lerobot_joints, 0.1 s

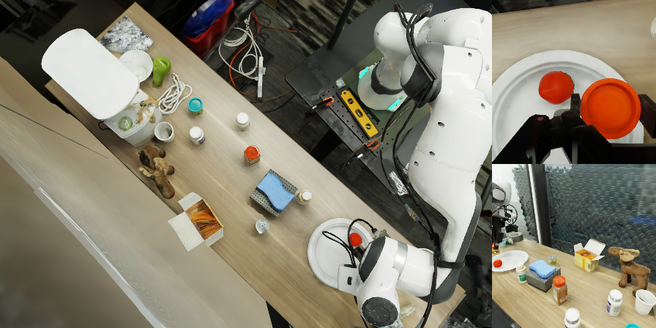R joints 36 30 1 -98 12 109 29, 441 386 104, -38 0 -93, -1 100 0, 51. Camera 677 96 1165, -12 -15 -98, -78 62 0
{"j1.pos": 35.6, "j2.pos": 30.1, "j3.pos": 0.7, "j4.pos": -98.3, "j5.pos": 12.4, "j6.pos": 109.4, "j7.pos": 29.3, "grip.pos": 61}

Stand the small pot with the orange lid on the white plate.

{"j1.pos": 35.5, "j2.pos": 31.2, "j3.pos": 0.7, "j4.pos": -99.3, "j5.pos": 12.6, "j6.pos": 111.6, "j7.pos": 28.6, "grip.pos": 13}
